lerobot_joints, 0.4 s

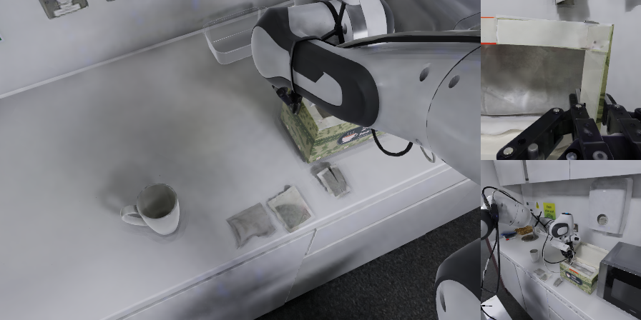R joints -8 12 0 -108 2 120 -10, 604 -80 110, 1 0 -100, -3 100 0, 20. Camera 178 233 785, 46 -20 -86, -40 -92 0
{"j1.pos": -8.1, "j2.pos": 12.0, "j3.pos": 0.3, "j4.pos": -108.0, "j5.pos": 1.5, "j6.pos": 120.3, "j7.pos": -10.4, "grip.pos": 22}

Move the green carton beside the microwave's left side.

{"j1.pos": -8.2, "j2.pos": 12.3, "j3.pos": 0.3, "j4.pos": -107.6, "j5.pos": 1.4, "j6.pos": 119.6, "j7.pos": -10.2, "grip.pos": 1}
